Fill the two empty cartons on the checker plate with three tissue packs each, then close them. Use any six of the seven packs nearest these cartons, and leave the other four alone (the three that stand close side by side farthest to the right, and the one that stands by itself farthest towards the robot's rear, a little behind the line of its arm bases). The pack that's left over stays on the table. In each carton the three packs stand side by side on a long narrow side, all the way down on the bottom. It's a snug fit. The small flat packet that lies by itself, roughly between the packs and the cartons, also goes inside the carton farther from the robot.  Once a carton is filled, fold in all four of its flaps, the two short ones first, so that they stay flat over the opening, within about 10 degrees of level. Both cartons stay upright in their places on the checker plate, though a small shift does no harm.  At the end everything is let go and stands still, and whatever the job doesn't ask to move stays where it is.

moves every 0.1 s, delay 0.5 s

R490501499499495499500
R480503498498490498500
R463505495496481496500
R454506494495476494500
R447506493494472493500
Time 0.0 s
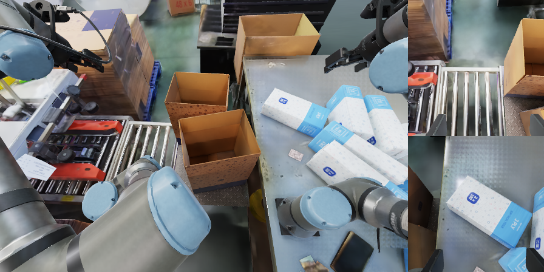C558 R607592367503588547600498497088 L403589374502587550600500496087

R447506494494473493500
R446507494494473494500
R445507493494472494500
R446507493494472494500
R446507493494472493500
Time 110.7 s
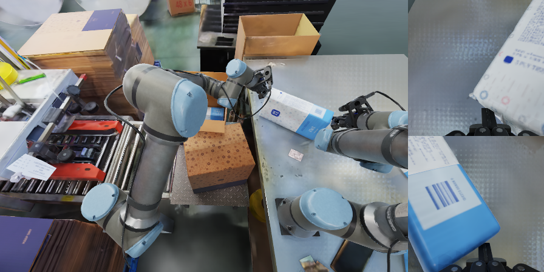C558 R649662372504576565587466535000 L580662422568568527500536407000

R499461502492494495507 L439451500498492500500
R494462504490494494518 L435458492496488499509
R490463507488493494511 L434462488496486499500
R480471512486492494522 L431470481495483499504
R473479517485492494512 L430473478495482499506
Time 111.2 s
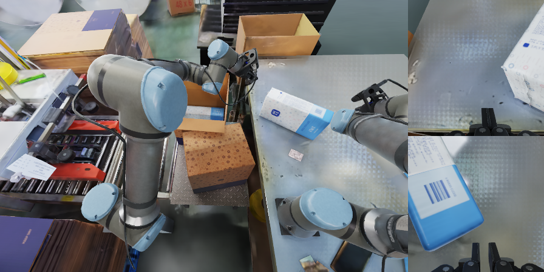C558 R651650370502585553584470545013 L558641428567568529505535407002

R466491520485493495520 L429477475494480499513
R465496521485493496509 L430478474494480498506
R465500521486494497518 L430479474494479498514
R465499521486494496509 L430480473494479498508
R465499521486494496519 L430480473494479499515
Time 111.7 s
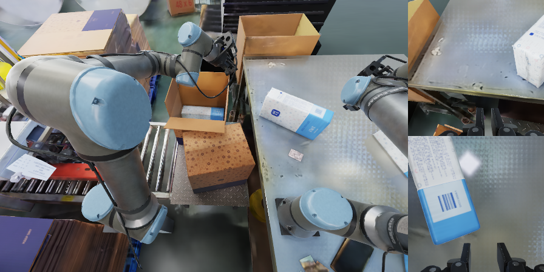C558 R645637374505594535576474560042 L528625422560570539526529408018

R464499521486493496510 L429480473493480499508
R464500522486493497518 L429479473494480499514
R464500522486494496510 L429479473494480498507
R468500520487495497517 L430480472494479499514
R471499517488495497507 L430480473493479498508
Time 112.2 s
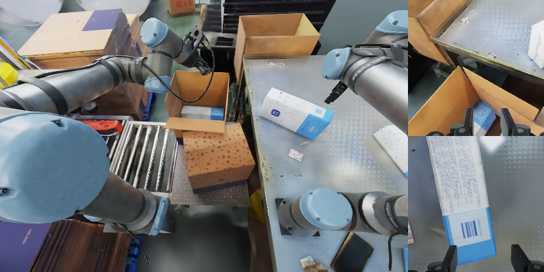C558 R629636383508599513568485572062 L496616410548573550556519419032

R484499510493497498507 L430480473494480499514
R492499505497498499500 L429480473494480498508
L430480472494480499514
L430479472494479499508
L430478473494479499515
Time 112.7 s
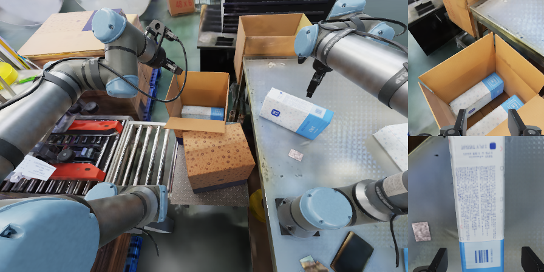C558 R614637392513599492560499580088 L464606398532577555579510440054

L429479473494479499508
L431479473494480499515
L433480473495481499507
L447483479496485499509
L460488484497489499500
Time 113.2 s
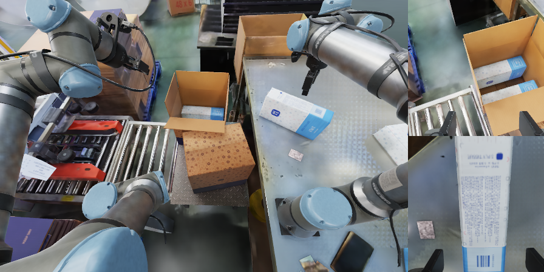C558 R612637393514598489559500581087 L432597385515582555594504467069

L481493492498495500500
L492497496
hold
hold
hold
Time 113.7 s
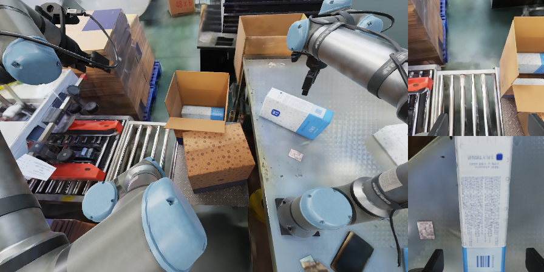C558 R611636393514598489559500581087 L405590375503586550600500494087

R501515501
R501530502
R502549502
R502556502
R502552501
R501542499
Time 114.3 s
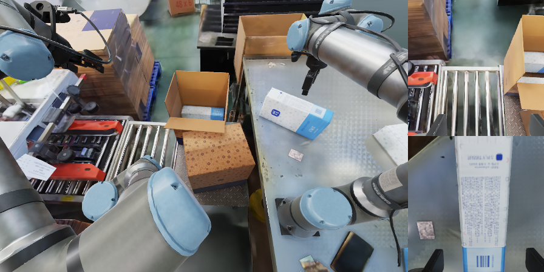C558 R611637393514599490559500581087 L403589374502587550600501495087

R500523498
R500511498
R500502499
R500502499
hold
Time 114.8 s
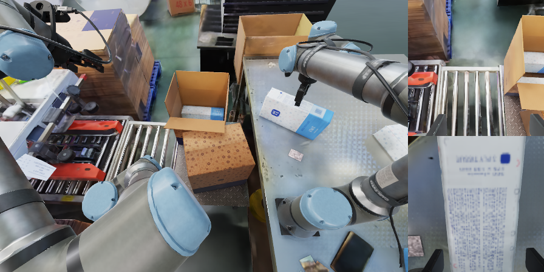C558 R612658394514599490559500581087 L403589374502587550600501495087

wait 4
R500505500
R500509500
R500512500
R500511500
R500507501500500500460
R500502501500500500460
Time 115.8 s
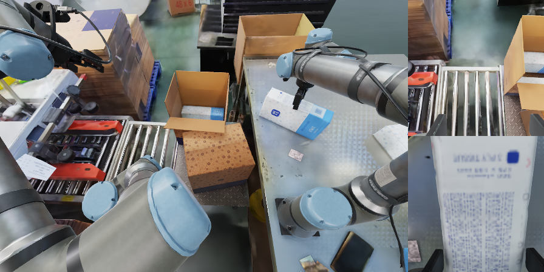C558 R612661394514598489559500581087 L403589374502587550600501495087

R500499501501500500460
R500500500500500500463
R500500500500500500463
R500500501500500500463
hold
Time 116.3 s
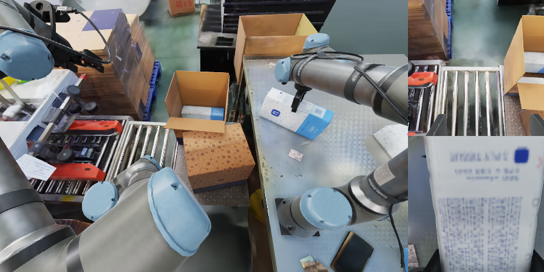C558 R612665394514598489559500581081 L403589374502587550600501495087

R500486500
R500471500
R500447501
R500434503
R500424502
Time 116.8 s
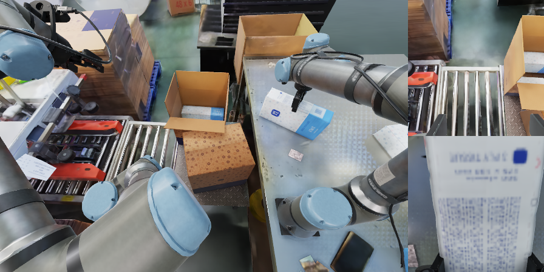C558 R612665394514598490559500581077 L403589374502587550600501495087

R500423502
R492426504501499500490
R484428507501498500490
R461449514501495500490
R445468519501494500490
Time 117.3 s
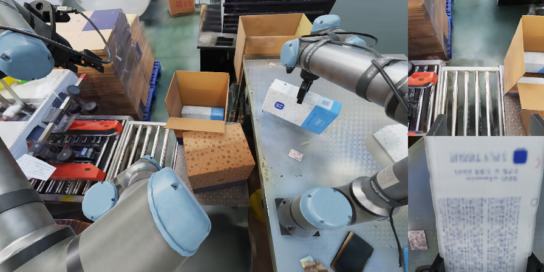C558 R612643394514598489559501581077 L403589374502587550600501495087

R431492523500492501490
R430498524500492501490
R429503524500492501490
R429502524501492500490
R429502524501492500490
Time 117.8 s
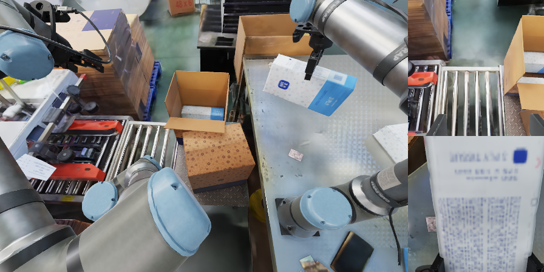C558 R600617398515598490554500584077 L403589374502587550600501495087

R430502524501492500490
R430502524500492500490
R429503524500492500490
R429503524500492500490
R429503524501492501490
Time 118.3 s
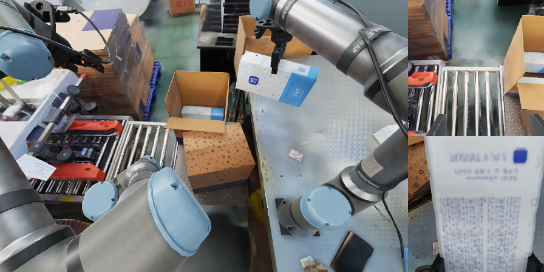C558 R572618407515598492545500590077 L403589374502587550600501495087

R429502524500492501490
R429502524500491501490
R429502524500491500490
R429503523501492500490
R431503523501492500490
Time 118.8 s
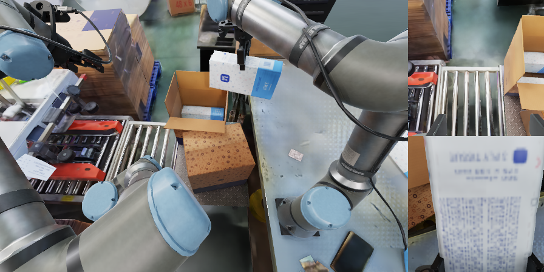C558 R537620419517598494531500595077 L403589374502587550600501495087

R433503523500492500490
R448501518500494500490
R461501513500496500490
R482500506
R491500503
